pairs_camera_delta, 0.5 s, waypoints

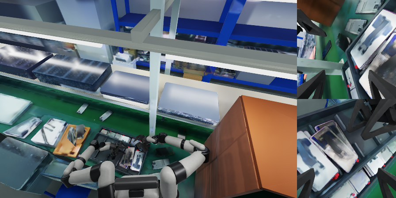R -91 388 1073, -70 58 41, -53 -81 24, 88. L -190 425 1087, 91 36 22, -41 86 31, 61. Camera 1264, 0 -67 -74

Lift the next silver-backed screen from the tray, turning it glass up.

R: position x=+0 y=+0 z=+0 grip=+1 | L: position x=-6 y=+14 z=+35 rotation rx=+10.7 ry=-16.1 rz=+28.8 grip=+22
